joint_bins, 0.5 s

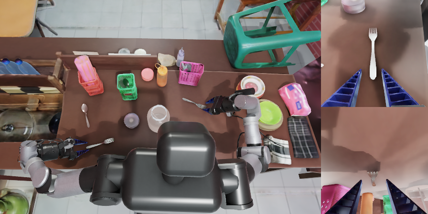R joints -27 -42 0 -84 -73 82 30, 428 -238 34, 21 49 -85, -91 41 1, 51. L joints 9 64 7 -42 125 98 -138, 163 467 27, 27 -77 -57, -94 -33 0, 43. Camera -18 41 1144, 37 0 -93, 2 -100 1

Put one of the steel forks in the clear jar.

128 128 128 128 128 128 128 127 123 134 102 137 148 123 139 105
